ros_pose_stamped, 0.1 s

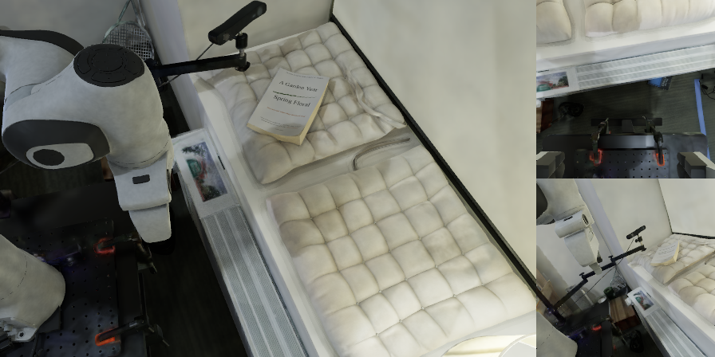R 326 -4 312, -3 -2 -100, 0 -100 2, 78. Camera 419 -383 938, 12 51 -85, 97 -23 0
pose: {position: {x: 0.3264, y: -0.0041, z: 0.3116}, orientation: {x: 1.000, y: -0.002, z: -0.014, w: 0.010}}
gripper: {position: 0.0780}

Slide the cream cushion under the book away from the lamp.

pose: {position: {x: 0.3379, y: 0.0031, z: 0.3113}, orientation: {x: 1.000, y: -0.014, z: -0.005, w: 0.005}}
gripper: {position: 0.0611}
